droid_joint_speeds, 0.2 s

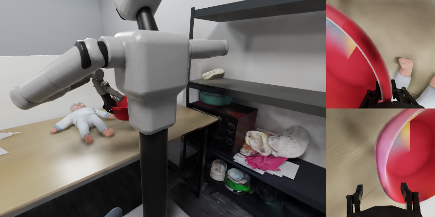R joints -68 91 60 -126 -8 -18 63, 312 -260 240, 18 26 -95, 53 79 32, 72. L joints -54 37 69 -110 27 -7 -75, 364 9 170, 11 -36 -93, -26 89 -38, 18. Camera -569 427 535, 71 -62 -33, -66 -75 0

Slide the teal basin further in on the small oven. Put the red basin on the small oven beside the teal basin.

[-0.17, 0.19, -0.18, 0.02, -0.23, 0.20, -0.33, 0.01, -0.01, 0.00, 0.01, 0.00, 0.00, 0.00, 0.01, 1.00]
